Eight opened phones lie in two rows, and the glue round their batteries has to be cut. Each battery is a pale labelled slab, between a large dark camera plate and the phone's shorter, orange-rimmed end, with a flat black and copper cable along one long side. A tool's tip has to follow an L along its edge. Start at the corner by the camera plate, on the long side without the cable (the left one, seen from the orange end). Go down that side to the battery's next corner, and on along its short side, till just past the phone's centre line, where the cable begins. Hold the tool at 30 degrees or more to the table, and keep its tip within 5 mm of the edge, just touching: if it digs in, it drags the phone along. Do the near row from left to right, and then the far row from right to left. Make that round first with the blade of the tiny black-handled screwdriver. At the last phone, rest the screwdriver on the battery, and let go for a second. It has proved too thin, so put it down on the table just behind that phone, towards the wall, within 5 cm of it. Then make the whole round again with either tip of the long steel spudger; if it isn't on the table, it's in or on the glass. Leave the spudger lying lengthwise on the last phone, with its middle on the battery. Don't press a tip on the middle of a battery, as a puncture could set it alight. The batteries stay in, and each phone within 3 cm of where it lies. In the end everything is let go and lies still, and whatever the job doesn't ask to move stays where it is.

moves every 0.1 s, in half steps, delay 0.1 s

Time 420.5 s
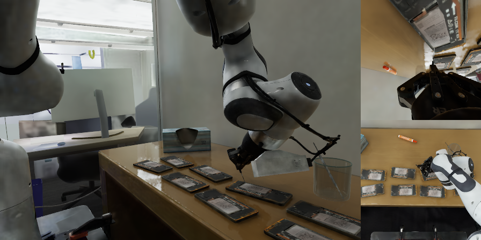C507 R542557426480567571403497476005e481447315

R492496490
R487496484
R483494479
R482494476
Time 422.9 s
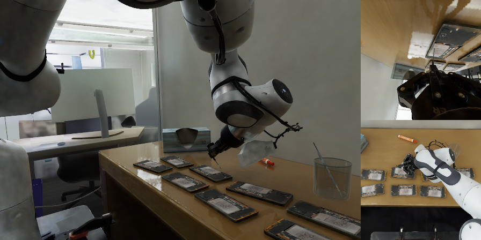C507 R525554449461561569418512444005e489454323

R509504504501492503495
R511506505
R508506506
R504504505
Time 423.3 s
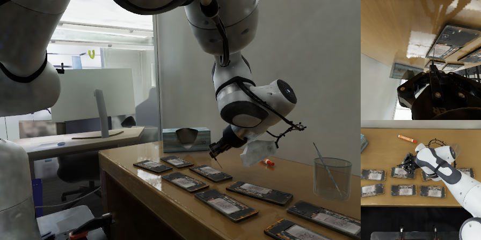C507 R526554449458560568420512441005e490455324

hold
hold
hold
hold
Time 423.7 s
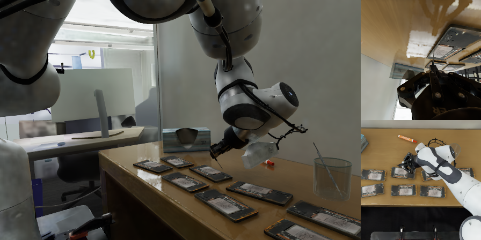C507 R526554450458559568420511441005e491457324

hold
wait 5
R499498497
R499500497497502501495
hold
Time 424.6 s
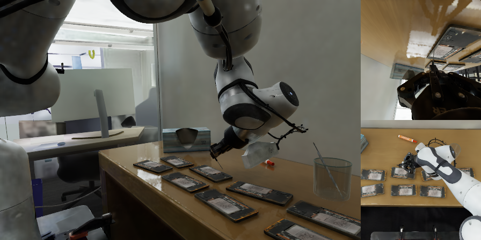C507 R526554450458560568420511441005e491457324

R498502499496504502495
R496504499496504502495
R496504499494504501495
R496506499494504501495
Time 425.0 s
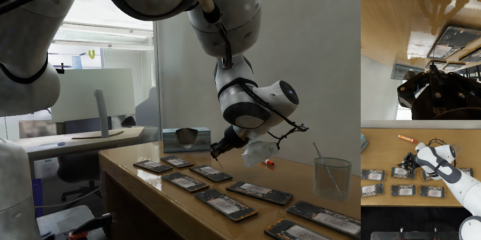C507 R526554450458560568419509442005e490456324

R498506499494504501495
R498508499496506499495
R498510499496506499495
R501512498496506499495
